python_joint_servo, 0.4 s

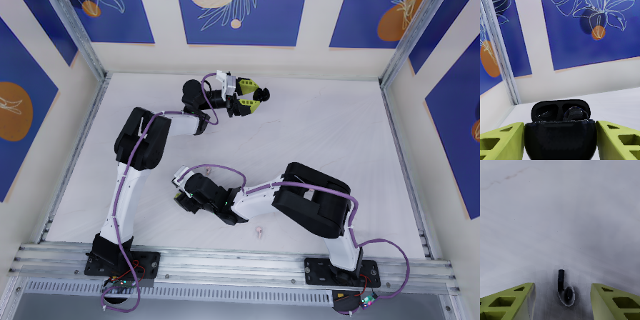R joints 68 116 58 23 10 8, 218 158 38, 46 68 -57, 83 -56 -1, 41. L joints -23 141 94 72 65 -13, 467 -59 201, 1 -99 16, -99 -4 -15, 50. Camera -132 -38 836, 50 3 -86, 4 -100 -1
right.servo_j([1.193, 2.021, 1.005, 0.394, 0.178, 0.133])
right.gripper.move(0.041)
left.servo_j([-0.395, 2.464, 1.640, 1.256, 1.128, -0.218])
left.gripper.move(0.050)

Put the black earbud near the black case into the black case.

right.servo_j([1.184, 2.067, 0.985, 0.466, 0.166, 0.113])
right.gripper.move(0.042)
left.servo_j([-0.398, 2.468, 1.637, 1.262, 1.127, -0.222])
left.gripper.move(0.045)
